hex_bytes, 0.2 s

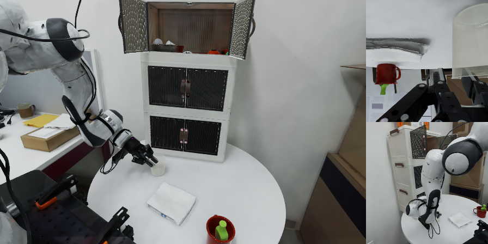R -120 530 719, 80 51 -31, 38 -5 92, 28. Camera 618, 2 40 92, 100 -4 0

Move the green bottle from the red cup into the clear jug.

7177EF7AA814812807AF0
